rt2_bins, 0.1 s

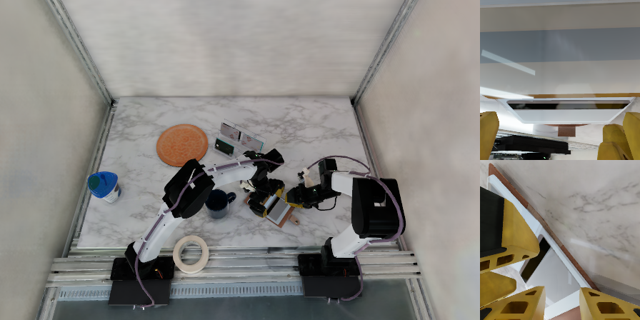R 223 -197 25, 5 67 -74, -3 -74 -67, 23. L 215 -133 21, -30 -38 -87, 78 -63 1, 88. Camera -160 16 970, 51 -3 -86, -2 -100 2

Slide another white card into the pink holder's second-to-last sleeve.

0 128 128 128 128 128 128 189 128 128 128 128 128 128 16
